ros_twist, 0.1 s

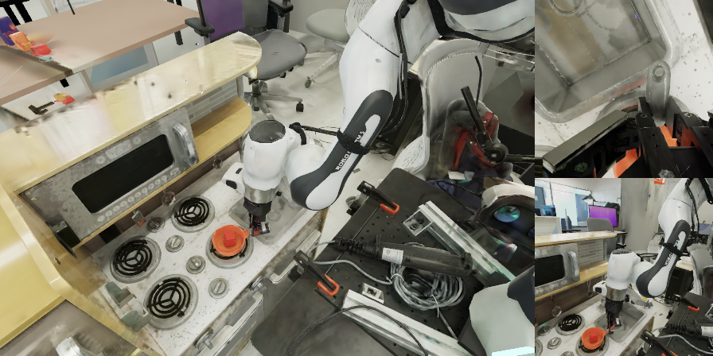R 529 111 57, 5 10 -99, -90 44 0, 19. Camera 204 388 755, 46 -47 -75, -71 -70 0

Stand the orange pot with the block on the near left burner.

twist: {linear: {x: -0.006, y: 0.138, z: 0.032}, angular: {x: 0.02, y: 0.00, z: -0.07}}
gripper: {position: 0.000}
